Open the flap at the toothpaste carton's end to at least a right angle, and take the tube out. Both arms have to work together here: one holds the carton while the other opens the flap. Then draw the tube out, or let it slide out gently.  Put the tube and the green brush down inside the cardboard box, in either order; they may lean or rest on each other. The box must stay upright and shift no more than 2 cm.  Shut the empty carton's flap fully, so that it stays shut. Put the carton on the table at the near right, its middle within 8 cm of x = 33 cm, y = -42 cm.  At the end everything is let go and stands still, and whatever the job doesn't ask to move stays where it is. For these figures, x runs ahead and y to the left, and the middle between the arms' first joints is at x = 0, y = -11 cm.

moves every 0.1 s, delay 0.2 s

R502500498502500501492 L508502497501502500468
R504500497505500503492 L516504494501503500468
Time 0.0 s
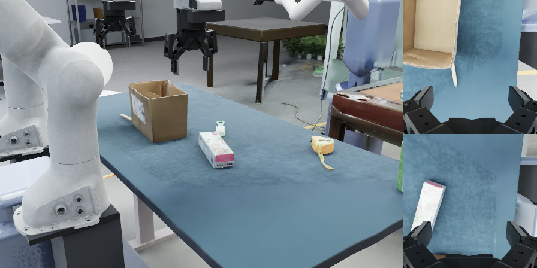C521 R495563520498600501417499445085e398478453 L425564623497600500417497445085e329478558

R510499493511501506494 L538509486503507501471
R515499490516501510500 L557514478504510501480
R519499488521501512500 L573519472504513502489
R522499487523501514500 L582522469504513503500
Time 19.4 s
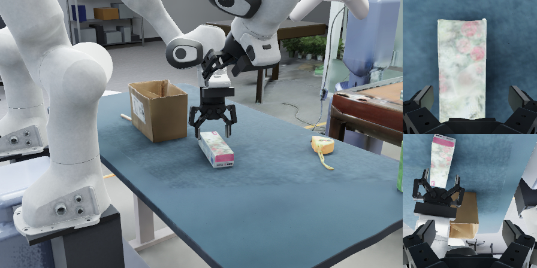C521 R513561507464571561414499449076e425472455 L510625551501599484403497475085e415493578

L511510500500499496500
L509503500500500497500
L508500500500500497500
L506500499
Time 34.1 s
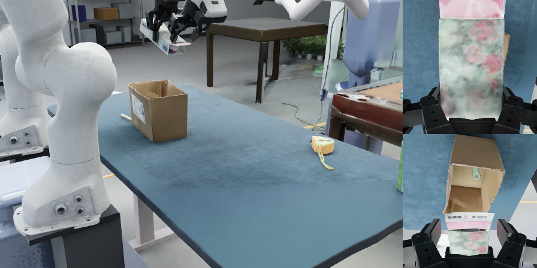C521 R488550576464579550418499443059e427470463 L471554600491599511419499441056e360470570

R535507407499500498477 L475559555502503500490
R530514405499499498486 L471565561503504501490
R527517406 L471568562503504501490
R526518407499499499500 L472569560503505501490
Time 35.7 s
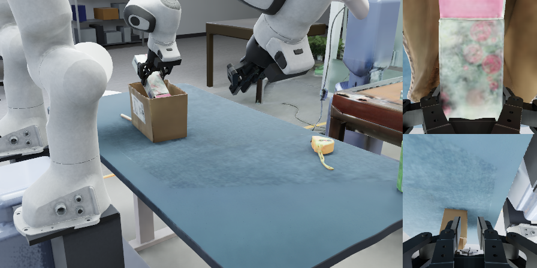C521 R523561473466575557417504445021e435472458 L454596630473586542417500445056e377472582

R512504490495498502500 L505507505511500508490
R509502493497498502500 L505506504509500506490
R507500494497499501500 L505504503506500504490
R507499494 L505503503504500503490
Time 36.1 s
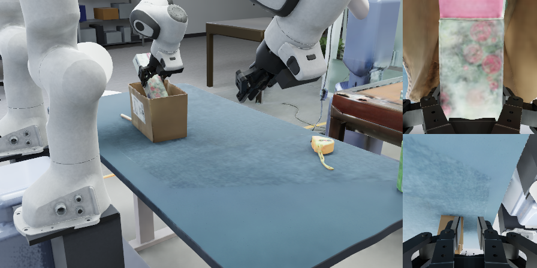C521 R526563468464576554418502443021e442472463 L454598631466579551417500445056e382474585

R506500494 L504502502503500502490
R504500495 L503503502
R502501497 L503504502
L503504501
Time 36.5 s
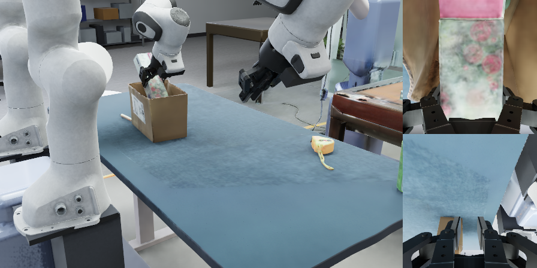C521 R527563467463577553418500443021e444472465 L455597631464576553417500444056e384474586

L503504500
L502502499
hold
hold
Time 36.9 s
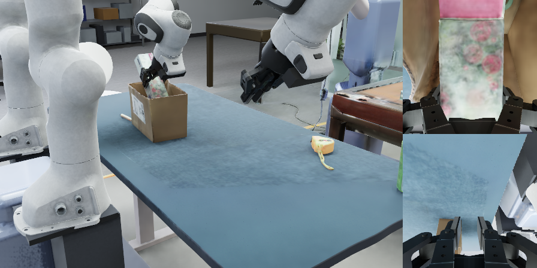C521 R528564466463577552418499442021e445472466 L455598631463575555417500444056e386475587

hold
hold
hold
hold
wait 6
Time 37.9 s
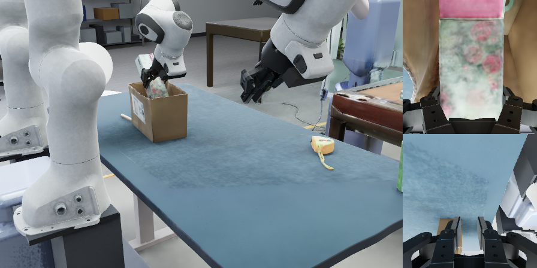C521 R528563466463577552418500442021e445472466 L456599631463575555417500444056e386475587

R498501501
R498501501
R498501501
R498502501
R499502500 L498501500
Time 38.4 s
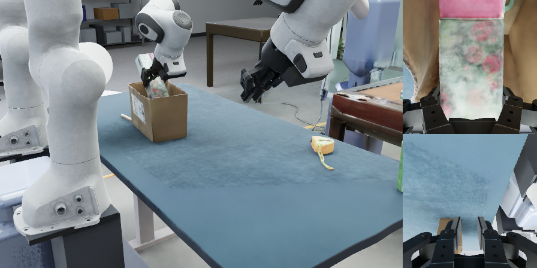C521 R528563466463577552418500442021e445472466 L456598631463575555417500444056e386475587

L498501500
hold
hold
hold
hold
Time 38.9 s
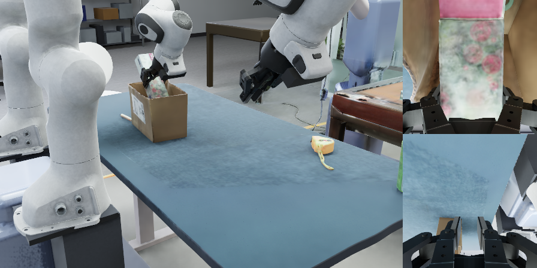C521 R527563467463577553418500442021e445472465 L455598631463575555417500444056e386475587

hold
L499497502
L498494505
L494485511
L490477517
L486470521
L483466523
L482465522
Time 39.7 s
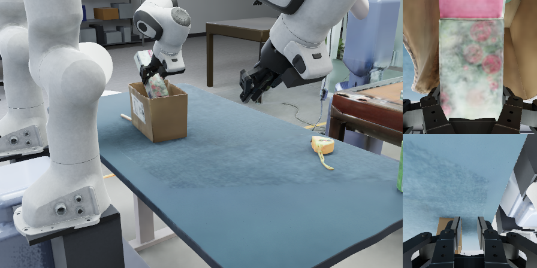C521 R527563467463577553418500442021e445472465 L454595634464575556417501444056e383474585

L481465520
L479461523495500499490
L477456526493500498490
L482461519485501492490
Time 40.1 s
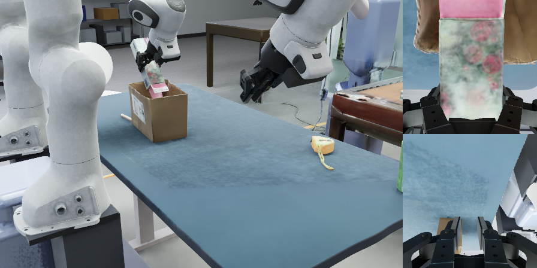C521 R528563467463577552418500442021e445472465 L450584642464574556417501444056e375472581

L488468511477501486490
L501483491472502481490
L511494477470502479490
L522503453475502482490
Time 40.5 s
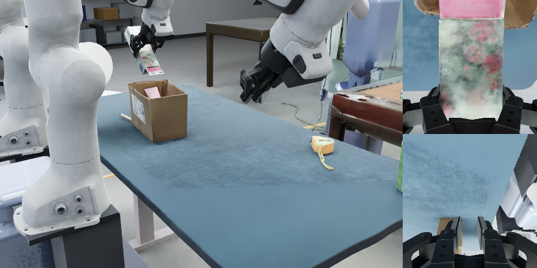C521 R528563467463577552418500442021e445472465 L445573647469584544418499443056e365470576

L531509436481502486490
L537511423487502490490
L540511418490502492490
L540510418492500494490
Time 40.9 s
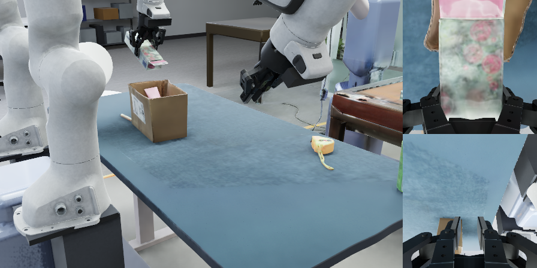C521 R528563467463577552418500443021e445472465 L450572634484596521418499443056e358470573

L539509421493499494490
L539509423493498494490
L541510424493497494490
L544510423493497495490
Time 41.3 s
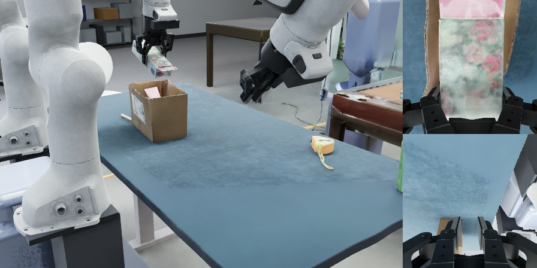C521 R528563466463577552418500443021e445472465 L461574609490599514416499446056e358470571

L546510422492497495490
L548511421492497495490
L548511421491497495490
L548511421491497496490
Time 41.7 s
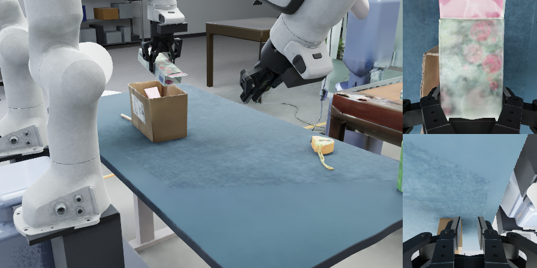C521 R528563466463577552418500443021e445472465 L470576585495599509416501445056e362470571

L549511420491497496490
L549511419490497496490
L550511417490497496490
R499501505 L550512417490497496490
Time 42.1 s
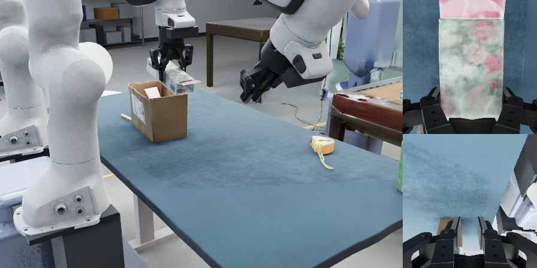C521 R528563466463577552418500443021e445472465 L480578562500600504416502445056e370471572

R498502509 L550512417491497497490
R496504522 L551513418491497497490
R494505533 L552513419492497497490
R492505542 L552513420492497496490
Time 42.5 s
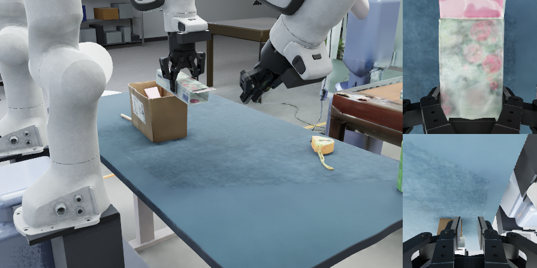C521 R527564467463577552418499443021e445472465 L490579537504600496417501444056e382473573

R491505546 L552514422492497496490
R491503538 L545513437493498497490
R493501529 L538511452494498498490
R495498517 L530509473496497499490
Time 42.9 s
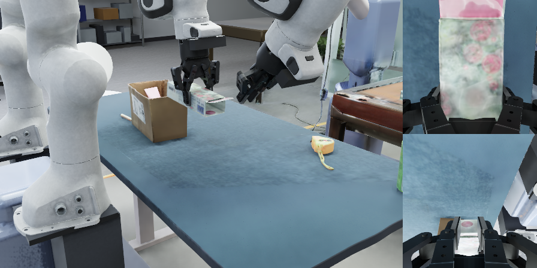C521 R526567478462577551419498442021e442471465 L501581514508599490417501444056e395479572

R497497509 L524507487497497499490
R498496505 L519505496498497499490
R499496504 L516505499
R499496504 L514504499
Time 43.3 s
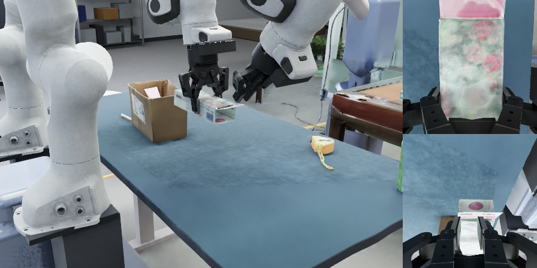C521 R525568483462577551419498442021e440471463 L506583505509599487417499444056e402483570

R500496504 L513505499
R500497504 L511505498
R500498503 L508505498
R500499502 L504503498
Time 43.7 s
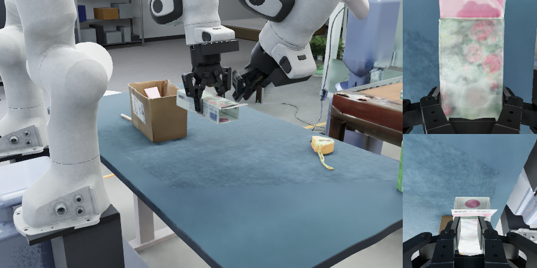C521 R525567483462577552418499442021e439471463 L508583505509599486418500442056e404484571

L502501498
hold
L499497500
L499498501
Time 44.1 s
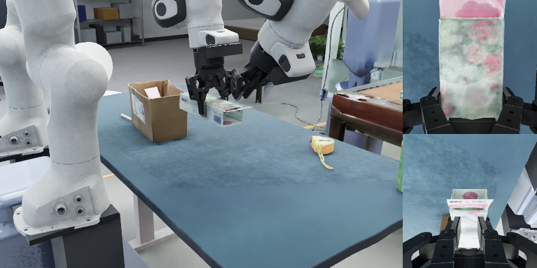C521 R524567484463577552418500442021e438471462 L510584505509599486419499442056e406485570

L498499502
L498499502
L498499502
L498499502
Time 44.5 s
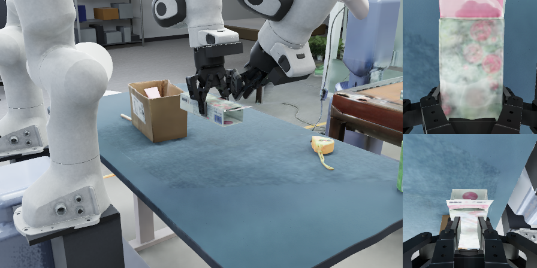C521 R524567484463577552418500442021e438471462 L510584504510598485419499442056e406485570

L498499502
L498499502
R500504500 L498499502
R500507500 L498499502
R501516499 L498499502
R501524498 L497500502
R502531497 L497500501
R502535497 L498501501
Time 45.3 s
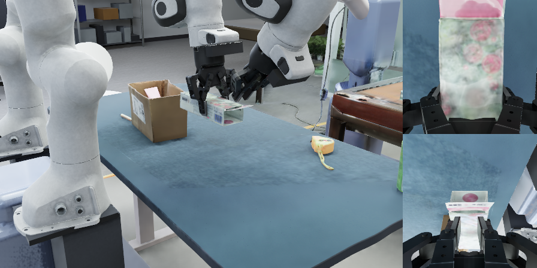C521 R524568484463577553418500443021e439471463 L510584504510598486419500442056e405485570

R500536500
R497536502
R496528504
R495521506 L501498499
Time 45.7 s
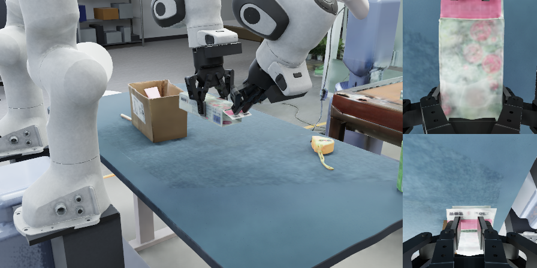C521 R524577485463576553417499444021e442471465 L509584505510599486419500442056e405485570

R496513507500497499500 L501497499
R496509507500497499500 L502497499
R497506505501497499500 L502497499
R498504504501497499500
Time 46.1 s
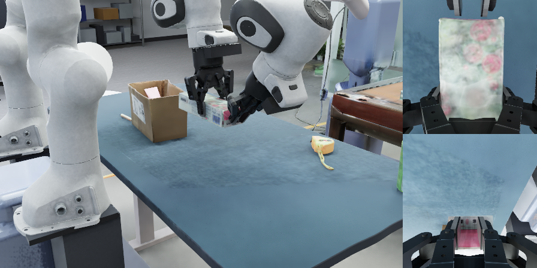C521 R523582486463577553417498444021e444472467 L509584505510599486419500442056e405485570

R499503503
R500502503501497499500 L501502499
R500502503501497499500 L501502499
R500502503501497499500 L501502498
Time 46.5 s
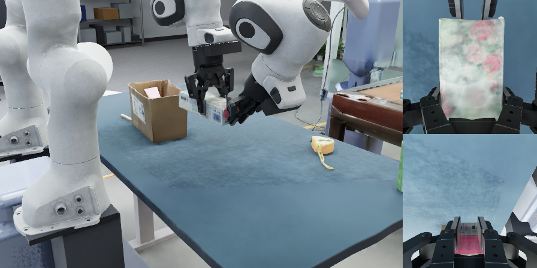C521 R522583486463577553417498444021e444472467 L509583505510599486419500442056e405485570

R500502502 L500502498
R499502502 L500502498
R499502501 L500502498
L500501497
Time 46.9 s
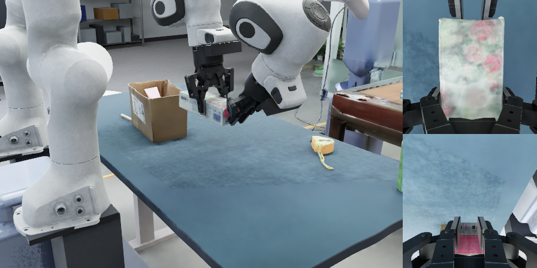C521 R522583487463577552418500443021e444472467 L509584505510599486419500442056e405485570

L501500497
L501500497
L501499497
L501499497
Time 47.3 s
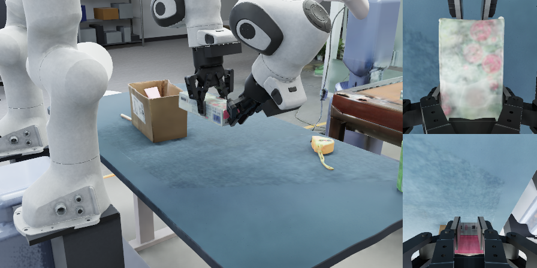C521 R522584487463577552418500442021e445472468 L509584505510599486419500442056e405485570

L501499497
R503497495 L501499497
R507494491 L501499497
R516488477500500500540 L501499498
R525482465500500500540
R533477455499500500540 L500509502
R537475448499500500540 L499519504
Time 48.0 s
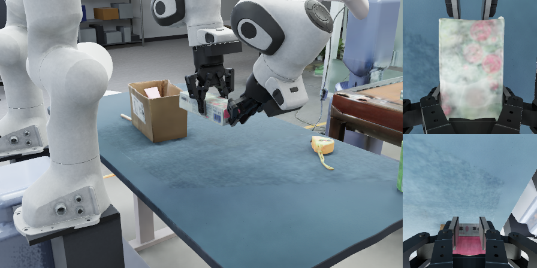C521 R523583485463576553418500442029e446472468 L509583504510598486419500442056e405485570

R532480454498500501540 L498540504
R526485462498500501533 L499557504
R517492475498499502524 L498573506
R511496484498499502514 L498581507
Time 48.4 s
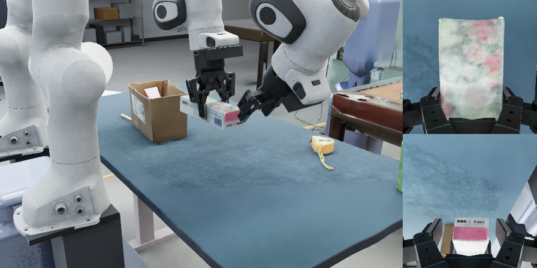C521 R532576474464576554418502443066e452473472 L510588503509598484419498442056e408487570

R506497489499499502505 L498583507
R504497491 L498582506
R503495491 L499572506
R503494490 L499563506
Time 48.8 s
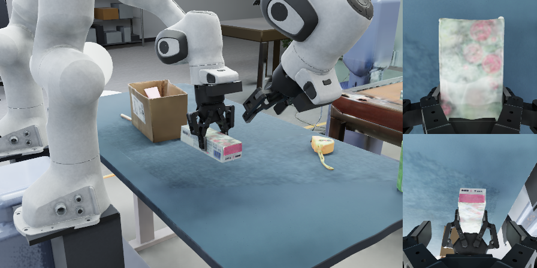C521 R534576471463576553418500442085e457475474 L509610503508598484418497443056e416494569

R503495491 L500545506
R502497494 L502531505502499498490
R501499498 L504517505503499498490
L505509505503499498490
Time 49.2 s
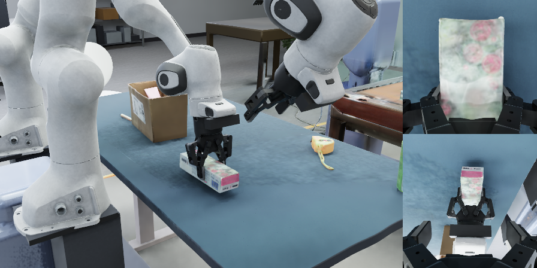C521 R535575469463576553418500443085e458476475 L508630503508598484418497443056e423503567

R500501502 L504504505503499498490
L503503505502499498490
L502503506
L502503507
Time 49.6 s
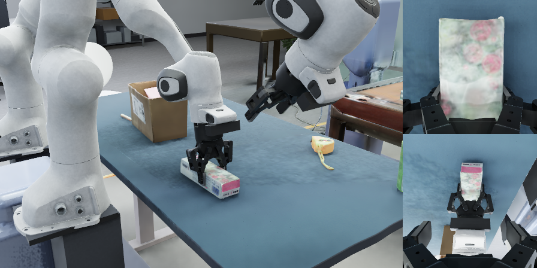C521 R535575469462576553418500442085e459476475 L509632503508598484418497443056e424505566

L502503507502499499490
L501503507
L501503506
L500502504
L499502502
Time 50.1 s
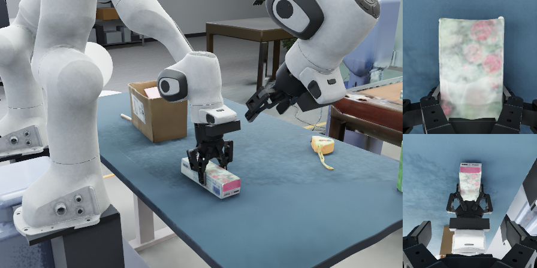C521 R535575469462576553418499442085e459476475 L509633504509598485418498442056e424505566

L498502501
L498502501
L498502501
L498502501
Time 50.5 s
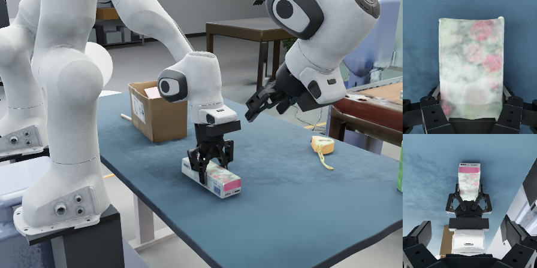C521 R535575469462576553418499442085e459476475 L510633504509598485418499442056e424505566

L498502501
L498501501
L498501501
L498502501
L498501501
L498501501501500500518
L498501501501500500518
L498501501501500500518
L498500500500500500513
L500497499
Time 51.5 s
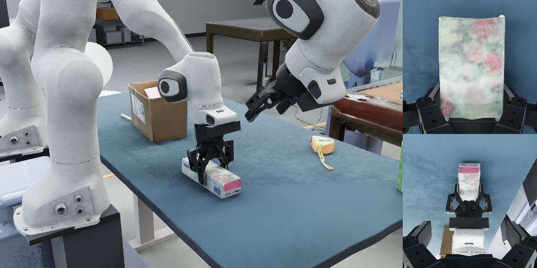C521 R535575469462576553418499442085e459476475 L509633505509599486419499442065e424505566

L501496499
L501495499
L500496499
L500496499
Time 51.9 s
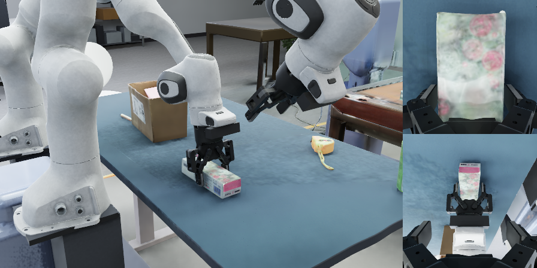C521 R535575469462576553418500442085e459476475 L509634505509599486419499442074e425506566

L500496500
L499497500
L499497500
L498491502
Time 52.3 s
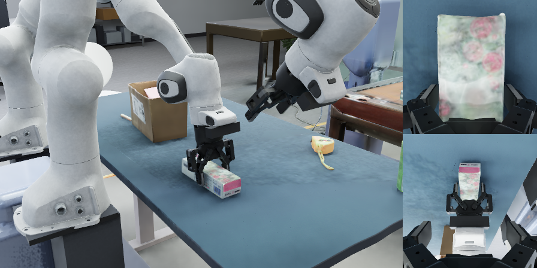C521 R535575469462576553418500442085e459476475 L509634505510599486419500442074e424505566

L497484503
L494464507500500501511
L491446511500500501511
L487432514501500502508
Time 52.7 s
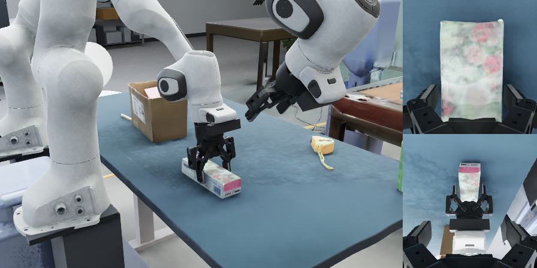C521 R535575469462576553418500442085e459476475 L510631504511598485418500442075e423503566

L485425516
L484438515501501503500
L484454512501502503500
L485477509501502503500
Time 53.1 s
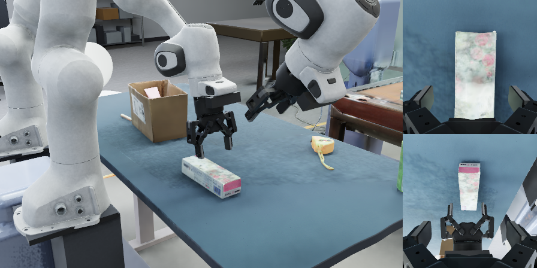C521 R535575469462576552419500442085e459476475 L510612506512598485419501441085e416495569

L487493505500502504500
L490502503499502504500
L492504501499502504500
L494503501499502503500
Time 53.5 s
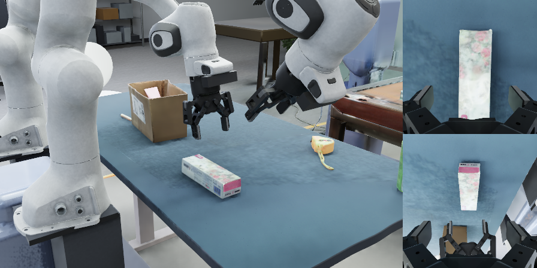C521 R535575469462576552418499442085e459476475 L508603509513598487419502441085e410488570

L495502500499502503500
L496501500
L498501500
hold
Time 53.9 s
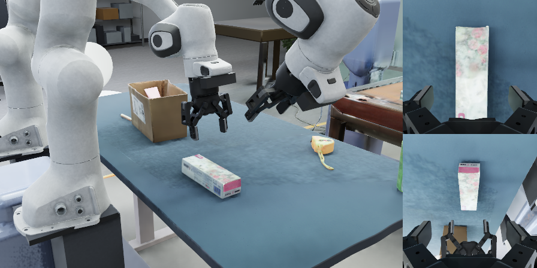C521 R535575469462576552418499442085e459476475 L507603509511598486419501442085e410488570

hold
hold
hold
hold
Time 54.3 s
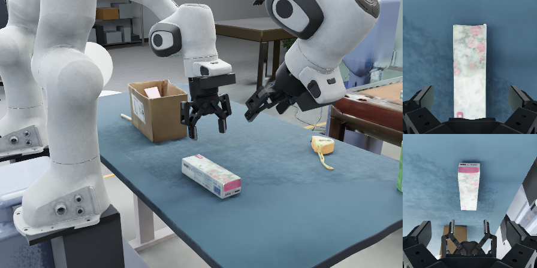C521 R535575469462576552418499442085e459476475 L506604509509599486418499442085e410488571

hold
hold
hold
hold
